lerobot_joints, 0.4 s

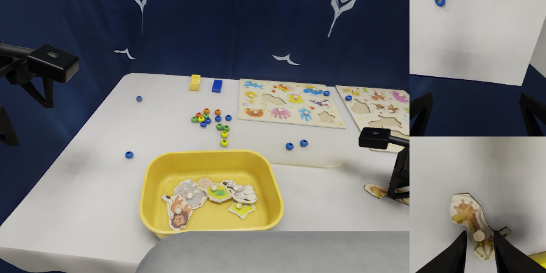R joints -113 87 -116 -123 42 55 -42, 272 -325 20, 1 1 -100, 76 -65 0, 28. L joints -95 106 -73 -128 9 13 -92, 304 341 179, -4 0 -100, -100 -1 4, 90. Torso joints 400. Base. Camera 61 61 390, 70 0 -72, 0 -100 0
{"right_j1.pos": -113.4, "right_j2.pos": 86.7, "right_j3.pos": -116.3, "right_j4.pos": -123.0, "right_j5.pos": 41.6, "right_j6.pos": 54.9, "right_j7.pos": -41.6, "right_grip.pos": 31, "left_j1.pos": -94.8, "left_j2.pos": 106.3, "left_j3.pos": -73.5, "left_j4.pos": -127.9, "left_j5.pos": 9.3, "left_j6.pos": 13.3, "left_j7.pos": -91.8, "left_grip.pos": 100, "t1.pos": 400.0, "forward.pos": 0.0, "left.pos": 0.0, "turn_left.pos": 0.0}

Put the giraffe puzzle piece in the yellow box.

{"right_j1.pos": -113.0, "right_j2.pos": 86.6, "right_j3.pos": -116.3, "right_j4.pos": -123.0, "right_j5.pos": 41.9, "right_j6.pos": 54.9, "right_j7.pos": -41.3, "right_grip.pos": 33, "left_j1.pos": -94.8, "left_j2.pos": 106.3, "left_j3.pos": -73.5, "left_j4.pos": -127.9, "left_j5.pos": 9.3, "left_j6.pos": 13.3, "left_j7.pos": -91.8, "left_grip.pos": 100, "t1.pos": 400.0, "forward.pos": 0.0, "left.pos": 0.0, "turn_left.pos": 0.0}
